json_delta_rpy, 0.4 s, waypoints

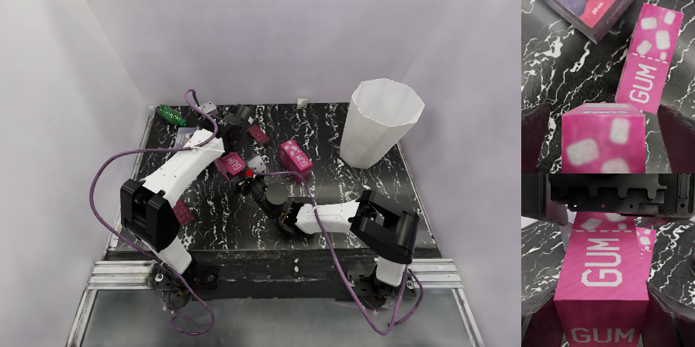R 294 149 210, 76 64 10, 65 -76 0, 54. L 376 220 210, 57 50 -65, 65 -76 -2, 92. Camera -103 45 850, 51 4 -86, 3 -100 -2

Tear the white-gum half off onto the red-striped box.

{"right": {"position": {"x": -1.2, "y": -1.2, "z": -3.8}, "rotation": {"roll": -0.6, "pitch": 0.1, "yaw": 0.1}, "grip": 0.14}, "left": {"position": {"x": -0.4, "y": 0.4, "z": -0.6}, "rotation": {"roll": 0.4, "pitch": 0.5, "yaw": 0.0}, "grip": 1.00}}
